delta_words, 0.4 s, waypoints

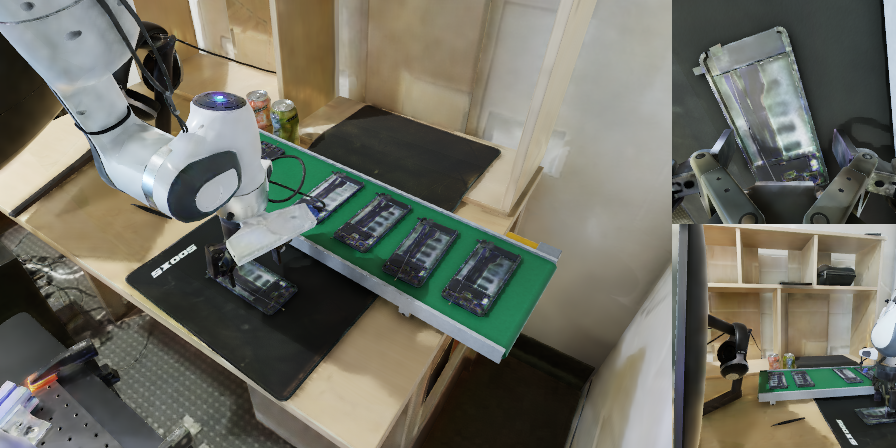R -152 622 560, 1 100 2, 82 -2 58, 88. Camera 646, -1 67 74, 100 1 0

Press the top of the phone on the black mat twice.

R left 6 up 3 near 2 tipnear 1 cw 55 tipleft 1 open 1
